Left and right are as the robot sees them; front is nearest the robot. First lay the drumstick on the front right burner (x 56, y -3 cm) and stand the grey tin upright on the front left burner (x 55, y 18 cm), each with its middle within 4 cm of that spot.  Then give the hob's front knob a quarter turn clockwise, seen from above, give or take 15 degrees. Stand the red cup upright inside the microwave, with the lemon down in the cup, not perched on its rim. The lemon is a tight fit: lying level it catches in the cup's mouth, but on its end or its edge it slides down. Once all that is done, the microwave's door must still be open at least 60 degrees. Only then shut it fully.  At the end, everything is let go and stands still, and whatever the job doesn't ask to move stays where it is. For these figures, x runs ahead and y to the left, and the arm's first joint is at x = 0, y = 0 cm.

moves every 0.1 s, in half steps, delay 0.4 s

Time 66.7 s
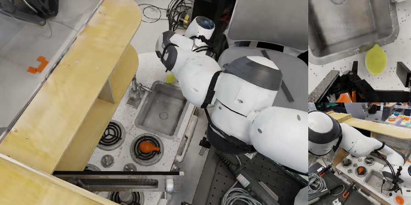C560 R520750429473596505424475560064e547629324

R501530502e515508524
R501528502
R501520504
R503512505
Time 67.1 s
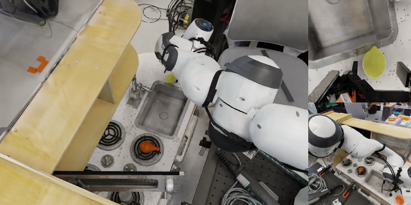C560 R518753430472596506424474560064e548631326

R505510503
R506510499
R509510498
R507510497
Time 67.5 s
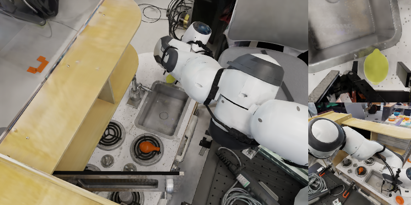C560 R517756430472596506424474560064e550632328

R504506499
R502502500
hold
hold
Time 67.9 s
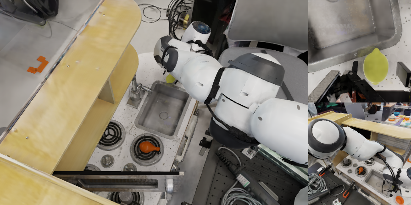C560 R518757430473596505423475559064e550632328

hold
hold
hold
R500500498500500500460
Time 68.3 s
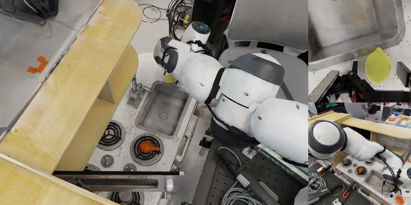C560 R518757431474596505423476559064e551633329

R500500498500500500460
R500500498500500500460
R500500498500500500460
R500500498500500500460
R500500498500500500463
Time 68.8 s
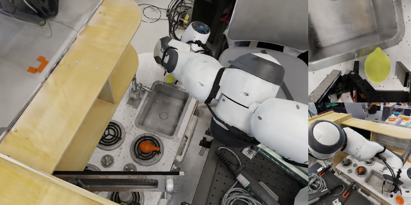C560 R518757431474596505423476559056e551633329

R500500498500500500464
R500500498500500500464
hold
hold
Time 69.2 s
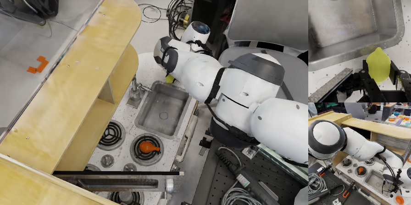C560 R518757431474596505423476559036e551633329

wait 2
R505472497
R509446498
R517428498508490502490
R519412496513482505490
R520420492521470507490
R519434490528464511490
R517450490532460512490
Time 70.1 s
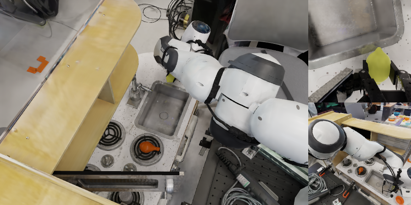C560 R519756431474596506423476559035e550631328

R517460488535458510490
R517464488537456511490
R517462490538456511490
R518460494538456513490
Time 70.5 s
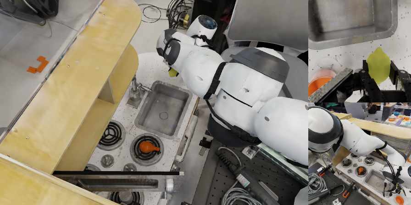C560 R521747433471595511416469544035e548624326

R517458496538456511490
R517456498538456511490
R517456498540456512490
R515458495538456513490
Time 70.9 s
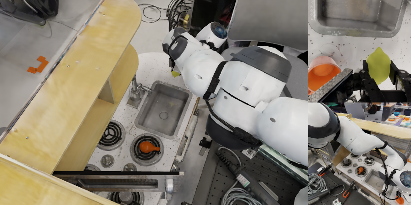C560 R524745432464591519410461519035e547620323

R516460493538454513490
R517460496538454513490
R518458500540454513490
R521458505542454514490
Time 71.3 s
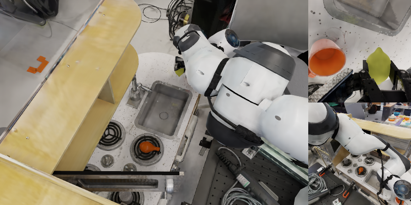C560 R527743432456586527410456491035e547617323

R521460507542456514490
R522462509542456514490
R524466512544456514490
R525468514544456512490
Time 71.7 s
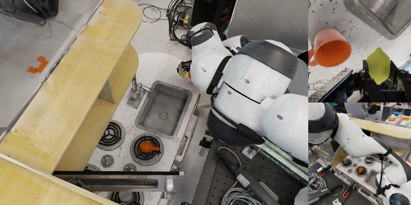C560 R529741431446579528418456464035e547616323

R527474517544456512490
R528478519545456510490
R528482519547456511490
R528486519547456511490
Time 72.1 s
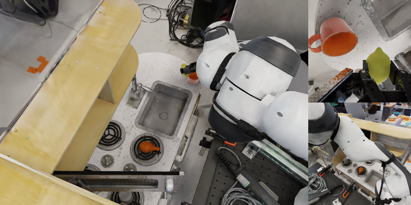C560 R532739430435571527431460440035e548616325

R526488519547456511490
R520490519535468508490
R515490522533470508490
R511490523535470508490
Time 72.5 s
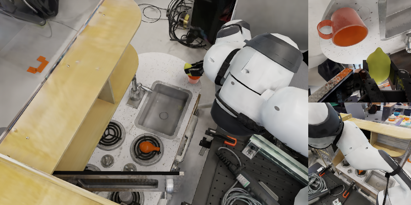C560 R536738429426563524449469420035e551618329

R509490523533472508490e525524533
R513492524533470508490e532526538
R515492524535468508490
R514492520531468509490
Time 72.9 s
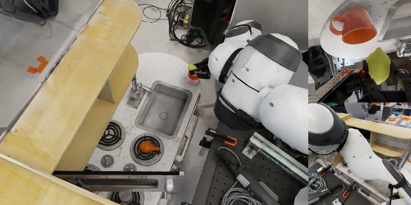C560 R539738429420557519464480409035e554622334

R512494517523476505490
R507496514516484504490
R503494513512488501490
R498494510508490500490
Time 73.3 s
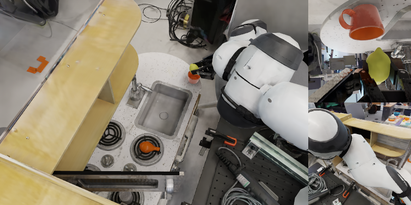C560 R541738430416552515477491403035e557625337

R500492510508492500490
R502492511508494500490
R504492509506494499490
R503496505
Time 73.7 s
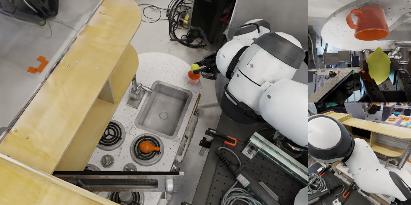C560 R542738431414549513483496402035e559627339

R503498503
hold
hold
hold
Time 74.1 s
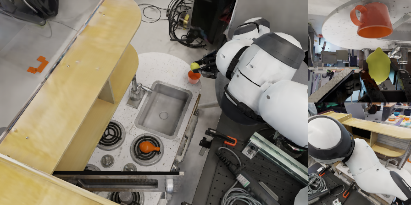C560 R542737432414549512485499401035e559628340

hold
hold
R498514500
R500526500
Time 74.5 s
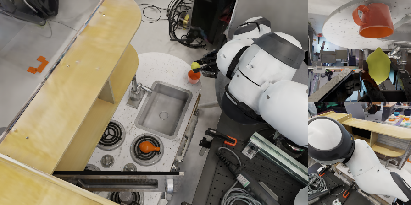C560 R542737432414549512486500401035e560628340

R500532502
R500534502e520506519
R499532506e524502522
R498528508
R499524512
R497524512
R496526509e519494517
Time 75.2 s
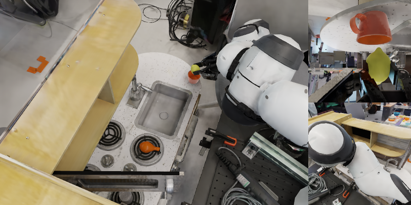C560 R542741431414549510488499401035e561630341

R496526507e519492517
R498520508
R498508510500506500490
R498502510500506500490
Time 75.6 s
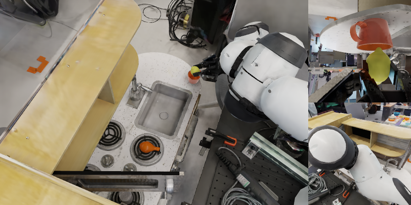C560 R543744431413548510488499401035e563631343

R498500510500506498490
R496500507500506498490
R497500505500506498490
R497498505
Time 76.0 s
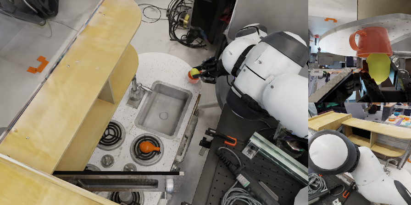C560 R543746431413548510488499401035e565632345

R497494503
R499492504
R502494500
R504496499
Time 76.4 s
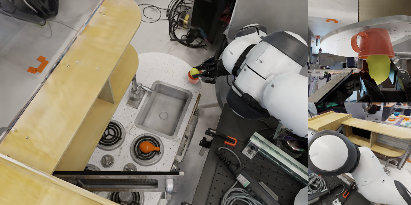C560 R542747432413549511487499401035e565632345

R503500497
R503502495
R501502494
hold
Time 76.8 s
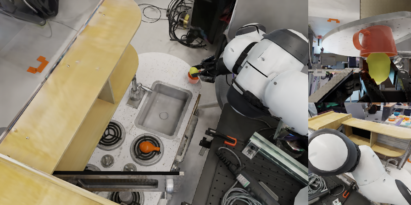C560 R542746433413549512486499401035e565630345

hold
hold
hold
hold
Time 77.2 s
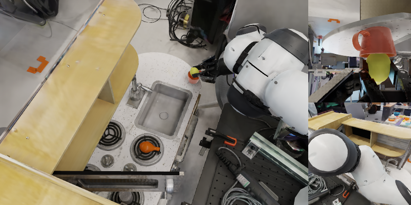C560 R542747432413549512486499401035e566630345

hold
hold
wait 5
R501498502500500500540
R501498502500500500540
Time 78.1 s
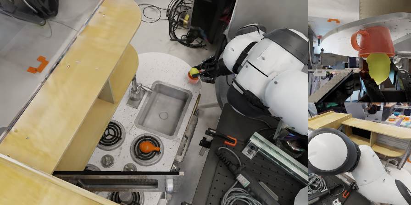C560 R542747432413549512486499401035e565630345

R500498502500500500540
R500500500500500500540
R498500500500500500535
R498500500500500500525
R500500500500500500516
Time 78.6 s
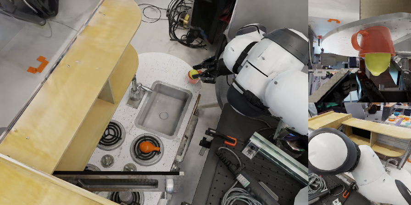C560 R542746432414549512486499401048e565630345

R500500500500500500507
hold
hold
hold
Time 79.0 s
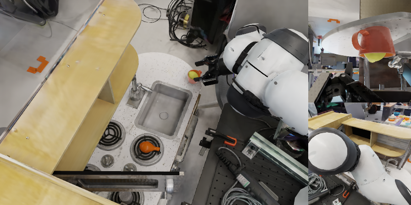C560 R542746432414549512486499401084e565630345

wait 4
R499512504
R499522506
R496530507
R496530509
R496534509e525516518
R495536511e528516521
R499538514
R501536513
R503538513
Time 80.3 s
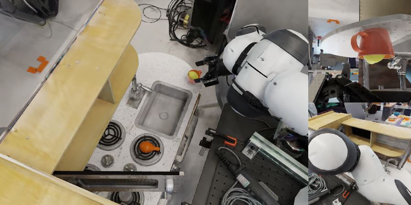C560 R542747431414549512486499401088e565630345

R502534511
R500532508e526512519
R500528508e525510518
R500524508
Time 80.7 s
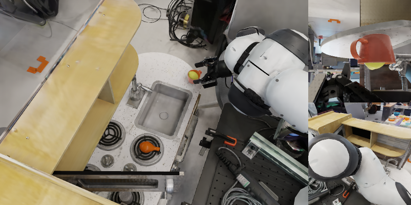C560 R542750432413548513485498401088e567631346

R502518509
R502516509
R503512507
R501508504
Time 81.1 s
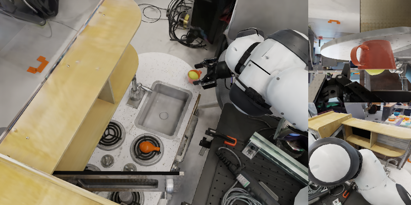C560 R542752432413548513485498401088e568632347

R500506502
R500504500
R499504498
R499504496
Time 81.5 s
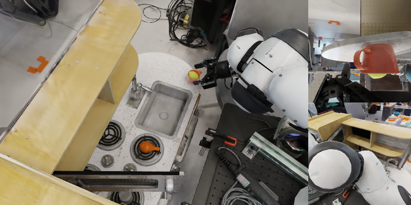C560 R542753433413549512485499401088e570633349

R501504496
R501504496
hold
hold
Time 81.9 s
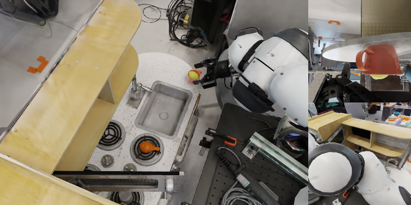C560 R542754433413549512486499401088e571633349

hold
hold
hold
R500498500500500500460
R500498500500500500460
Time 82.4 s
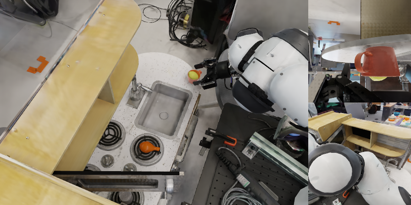C560 R542754433414549512486499401088e571633349

R500498500500500500460
R502498500500500500460
R502498500500500500460
R502502499500502500460
R502502499500502500460
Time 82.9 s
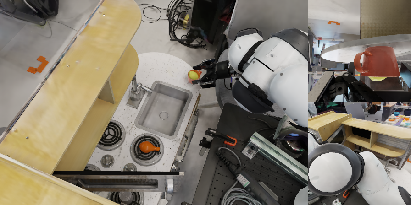C560 R542754433413549512486499401069e571633349

R502502499500502500460
hold
hold
hold
